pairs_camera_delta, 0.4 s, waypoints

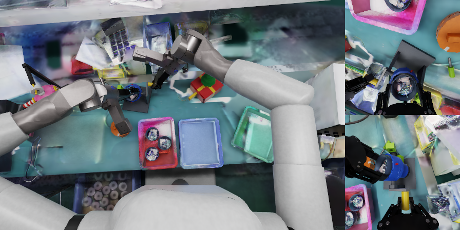R -81 -131 805, -49 30 82, 16 -89 42, 18. L -178 -85 781, 22 -9 97, -91 35 24, 61. Camera 855, -4 -27 -96

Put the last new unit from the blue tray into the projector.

R: position x=+0 y=+0 z=+1 rotation rx=+0.0 ry=+0.0 rz=-0.6 grip=-18 | L: position x=+0 y=+0 z=-1 rotation rx=-0.1 ry=-0.1 rz=+0.1 grip=+9
